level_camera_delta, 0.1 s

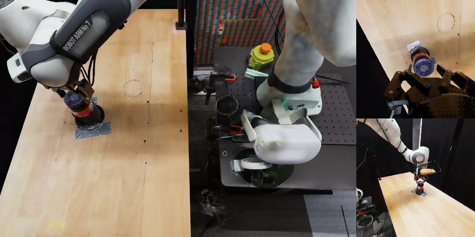R -326 615 382, 0 100 -1, 97 0 -25, 84. Camera 743, -1 89 45, 100 1 0

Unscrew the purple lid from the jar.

R498499501501501499499
